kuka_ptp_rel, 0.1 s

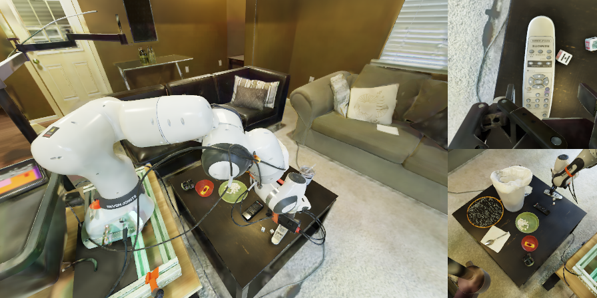R joints -32 82 11 -78 -31 158 -20, 576 -212 56, 0 0 -100, -31 95 0, 76. Camera 87 -497 907, 40 70 -59, 86 -52 -3

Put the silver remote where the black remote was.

PTP_REL {A1 0.10, A2 2.01, A3 0.10, A4 2.64, A5 0.55, A6 -0.56, A7 -0.59}
GRIP(75.9)
